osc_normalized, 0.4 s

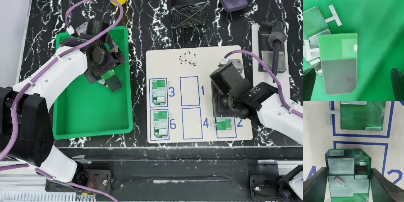R 231 -135 44, 37 9 -93, 9 -99 -6, 44. L 360 233 58, 38 12 -92, 54 -83 11, 77. Camera 3 11 850, 29 9 -95, 4 -100 -8

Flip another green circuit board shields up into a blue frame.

[0.000, -0.004, 0.001, -0.007, 0.000, -0.004, 0.33, -0.002, 0.000, -0.003, 0.002, 0.001, 0.003, -0.76]
